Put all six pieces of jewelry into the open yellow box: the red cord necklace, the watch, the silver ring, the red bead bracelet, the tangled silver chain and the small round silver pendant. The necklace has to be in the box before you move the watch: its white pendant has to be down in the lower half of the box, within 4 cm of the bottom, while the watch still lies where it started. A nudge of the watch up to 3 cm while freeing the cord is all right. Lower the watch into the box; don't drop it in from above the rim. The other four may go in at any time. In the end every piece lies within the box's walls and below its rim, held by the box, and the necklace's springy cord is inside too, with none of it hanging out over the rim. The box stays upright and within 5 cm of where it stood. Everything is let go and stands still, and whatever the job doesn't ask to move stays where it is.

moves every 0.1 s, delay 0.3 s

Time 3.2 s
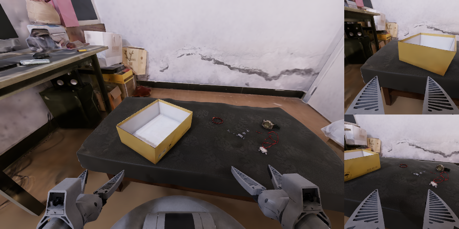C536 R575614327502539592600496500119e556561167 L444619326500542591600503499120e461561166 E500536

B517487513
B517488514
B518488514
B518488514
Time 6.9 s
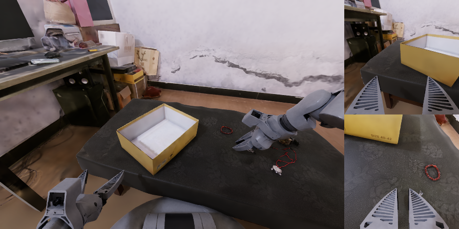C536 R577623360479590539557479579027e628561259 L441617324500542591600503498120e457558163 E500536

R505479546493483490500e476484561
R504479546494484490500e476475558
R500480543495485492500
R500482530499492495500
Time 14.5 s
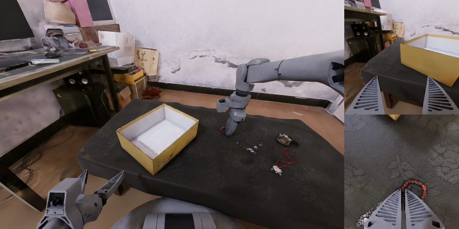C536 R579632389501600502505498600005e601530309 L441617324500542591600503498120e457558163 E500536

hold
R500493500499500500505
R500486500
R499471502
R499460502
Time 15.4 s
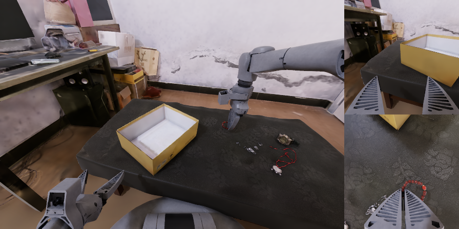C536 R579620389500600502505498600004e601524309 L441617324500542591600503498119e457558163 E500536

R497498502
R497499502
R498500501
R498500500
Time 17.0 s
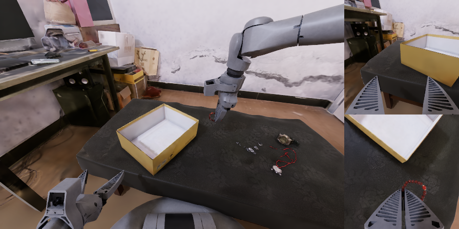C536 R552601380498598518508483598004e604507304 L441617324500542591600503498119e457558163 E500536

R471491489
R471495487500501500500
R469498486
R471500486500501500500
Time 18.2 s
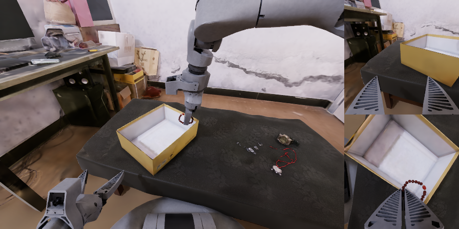C536 R513595366495598518513482598004e582504313 L441617324500542591600503498119e457558163 E500536

R469503487498501500500e471495502
R470509486497501500500e471495501
R469509492
R471512490498500500500
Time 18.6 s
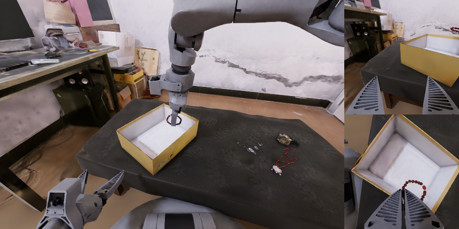C536 R500595361494599516514485598004e571504315 L441617324500542591600503498119e457558163 E500536

R479523489497500499500
R484532491496501498500e478510501
R487534492496501498500e480507500
R491532498
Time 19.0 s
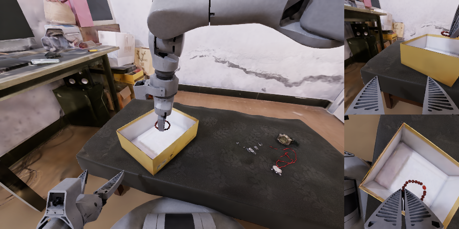C536 R489599358494599515515486598004e561505316 L441617324500542591600503498119e457558163 E500536

R497533499498499499500
R501536497497500498500
R500523500e491502499
R501519500499500499500e492497498
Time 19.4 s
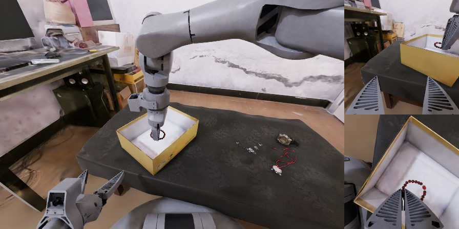C536 R485612356495599510515490598004e555509317 L441617324500542591600503498119e457558163 E500536

R499514503500499499500
R500515501
R501515500499500499500
R502513501
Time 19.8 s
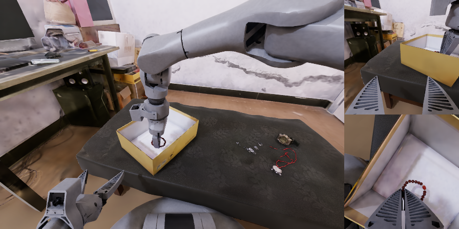C536 R485620356497600509515492599004e553512317 L441617324500542591600503498119e457558163 E500536

R502511501e495499499
R503510501e495497498
R500505503500500499500
R501505502
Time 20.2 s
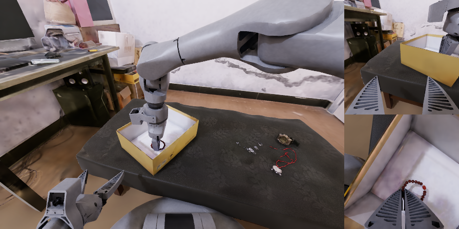C536 R485626355498600507515494599004e551514317 L441617324500542591600503498119e457558163 E500536

R502506502
R503508501
R503506502
R503504502500500499518
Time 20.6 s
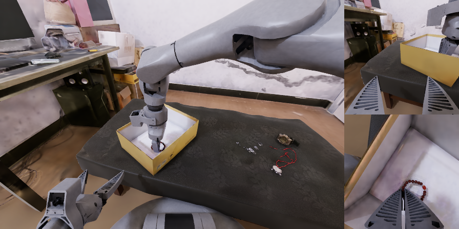C536 R485627355498600507515494599004e549514317 L441617324500542591600503498119e457558163 E500536

R503503502500500499518
R503502501500499500512
R503502501
R503502502
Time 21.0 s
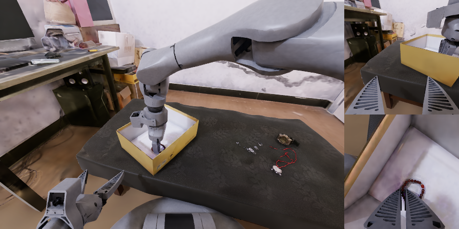C536 R485628355498600506515494599019e549515317 L441617324500542591600503498119e457558163 E500536

R502501501
hold
hold
hold
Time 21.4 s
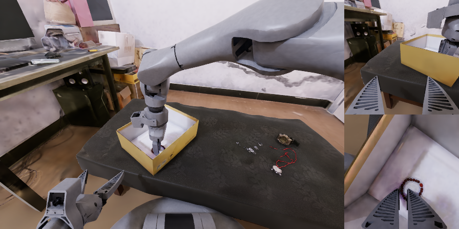C536 R485628356498600507515494599020e550514317 L441617324500542591600503498119e457558163 E500536

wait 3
R500488500
R500475500502500501500
R500457502504501502500
R500447501503501502500
R506444503504501502500
R509444502505501502500
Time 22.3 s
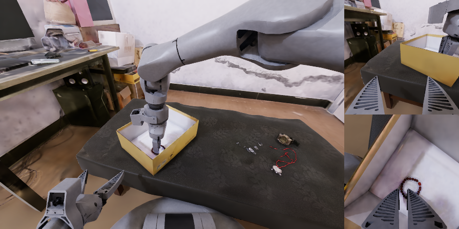C536 R485620355497600508514492599020e552509316 L441617324500542591600503498119e457558163 E500536

R525453503505502502520
R537462503505503502520e540462485
R541477502504504501512e540470486
R537486504504503501500
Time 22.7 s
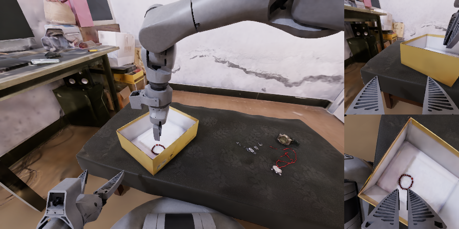C536 R490601356494599514515487598029e561497313 L441617324500542591600503498119e457558163 E500536

R533494502502503501500
R533498501501503501500
R534500501500503501500
R534500502501503500500e526493488
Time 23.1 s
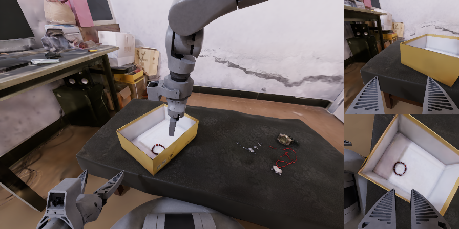C536 R506596357495598519520482596040e575489309 L441617324500542591600503498119e457558163 E500536

R534501502e525494488
R532501502500502500500
R532502502
R532504502499503500500
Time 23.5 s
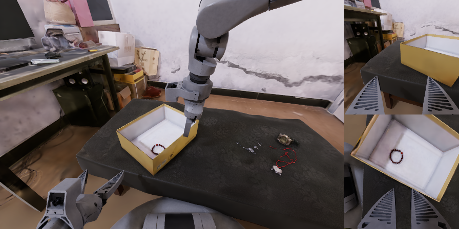C536 R520598357496598520523482596040e586488305 L441617324500542591600503498119e457558163 E500536

R533505502499503500500
R532505502499503500500
R532506502498503501500
R533506502498502501500
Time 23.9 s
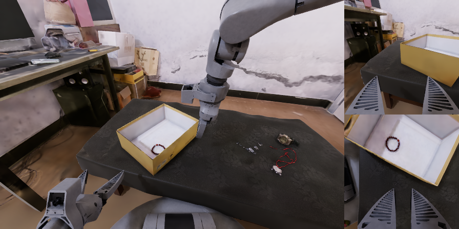C536 R534600358497598518526483595040e596489301 L441617324500542591600503498119e457558163 E500536

R531506502499502500500
R530506502498503500500
R532507502498503500500
R531507504498503500500
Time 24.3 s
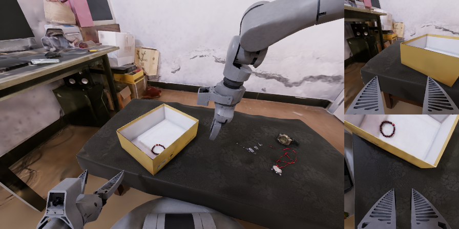C536 R548604358498599515529486595040e604492297 L441617324500542591600503498119e457558163 E500536

R531507503
R533507504498502500500e516513491
R530506503498503500500e514513492
R531509502497504500500
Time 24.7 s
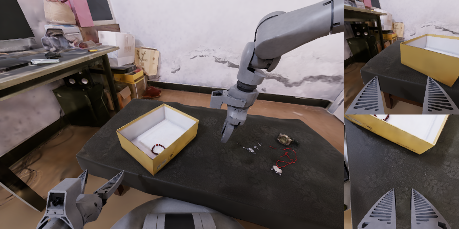C536 R561608358499599512532489594040e610494294 L441617324500542591600503498119e457558163 E500536

R535510501497503500500
R532509502498502500500
R531508503498503500500
R531507504498503500500
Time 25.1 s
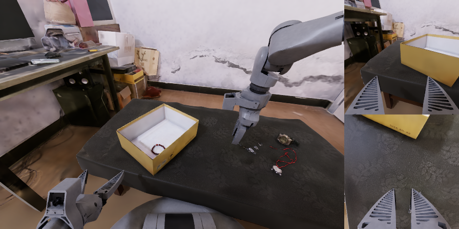C536 R575612359500600508535493593040e615498291 L441617324500542591600503498119e457558163 E500536

R530507504
R518504503499502500500e506510496
R514503502e505509498
R516505501499502500500
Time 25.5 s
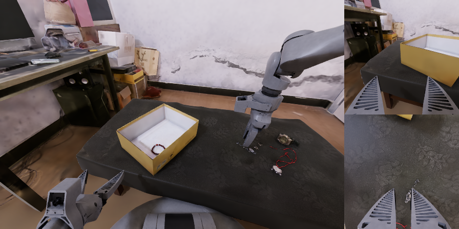C536 R588616359501600505537495593040e618501288 L441617324500542591600503498119e457558163 E500536

R516505501
R512503502499501500500
R510502501
R508502501
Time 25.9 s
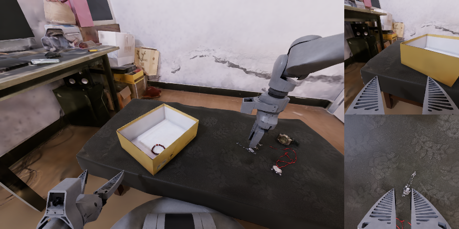C536 R594618360501600504539496592040e620503287 L441617324500542591600503498119e457558163 E500536

R506502501499501500500
R506501501
R506501501
R506501501
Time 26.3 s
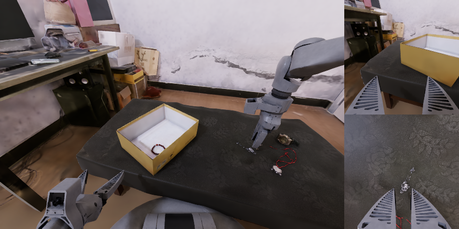C536 R597619360501600502540497592040e620504287 L441617324500542591600503498119e457558163 E500536

R506501501
R504501500
R501500500
hold
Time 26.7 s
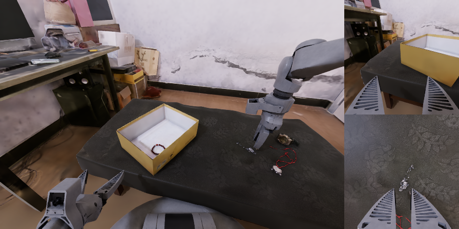C536 R599619360501600502540498592040e621505286 L441617324500542591600503498119e457558163 E500536

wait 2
R498507502500502500500
R496516504500503500500
R495519502499503500500
R497517500
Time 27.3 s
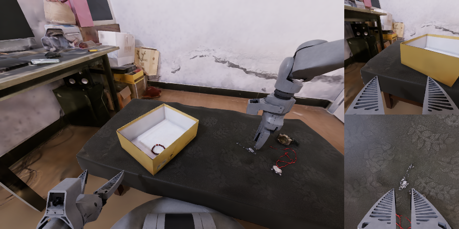C536 R600620360502600502540497591040e620506287 L441617324500542591600503498119e457558163 E500536

R497514500500502500500
R497511500
R497509499
R497507499
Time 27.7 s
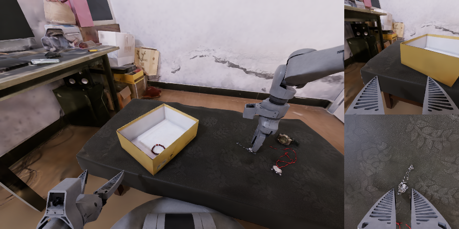C536 R599627361502600502543497590040e620509289 L441617324500542591600503498119e457558163 E500536

R497505500
R498504500
R498503500
R497502501
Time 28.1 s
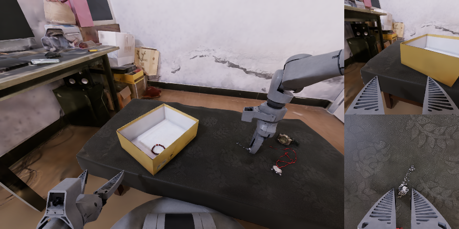C536 R599630361502600502543497590040e619510290 L441617324500542591600503498119e457558163 E500536

R497501501
R497501501
R497501501
R497502501
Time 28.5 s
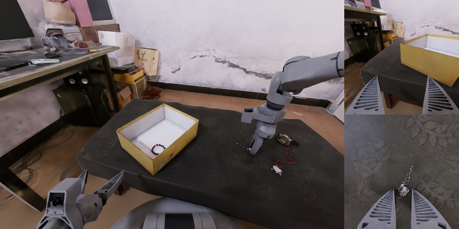C536 R599631361502600502543497590040e619511290 L441617324500542591600503498119e457558163 E500536

R497502501
R497501501
R497501501
R497501501
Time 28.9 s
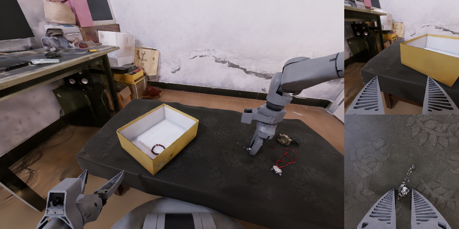C536 R599632361502600502544497590040e619511290 L441617324500542591600503498119e457558163 E500536

R497501501
R497501501
R497501501
R497501501
R497501501
R497501501500501500495
R497501501500501500495
R497501501500500501491
R498498500500500501491
R499498500500500500491
R499498500500500500491
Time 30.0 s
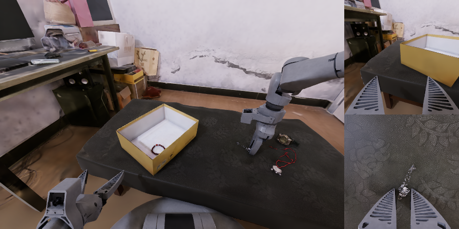C536 R598632361502600502544498590035e619511291 L441617324500542591600503498119e457558163 E500536

R500499501500501500491
R500499501500501500491
R500499500500500500495
R499499500500500500495
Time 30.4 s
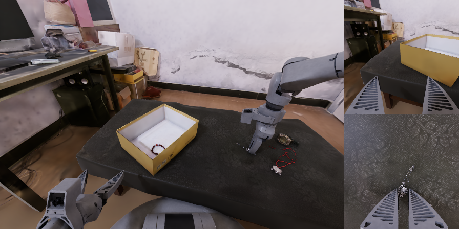C536 R598632361502600501544498590025e619511291 L441617324500542591600503498119e457558163 E500536

R499491500500500500495
R500484500500500500505
R500471501
R502461501
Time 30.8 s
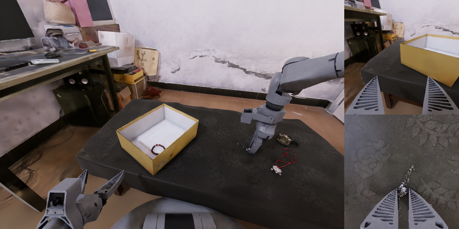C536 R598631361502600501544498590025e619510290 L441617324500542591600503498119e457558163 E500536

R502472503
R502489503
R502499500
hold
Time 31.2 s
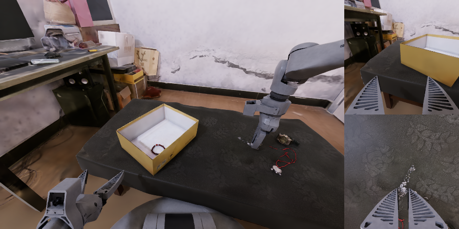C536 R598619361501600501544498590025e619506289 L441617324500542591600503498119e457558163 E500536

hold
R489495502502497500500
R477490504503493500500
R468485507504490500500
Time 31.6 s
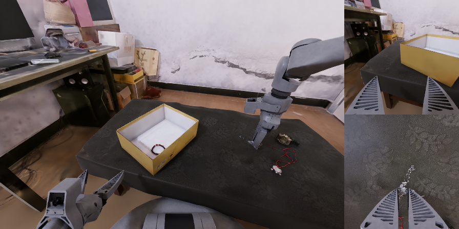C536 R598619361502600501544498590025e619504288 L441617324500542591600503498119e457558163 E500536

R466484508504489499500
R467485507504489499500
R467486507504490500500
R466485507504489500500e494497506
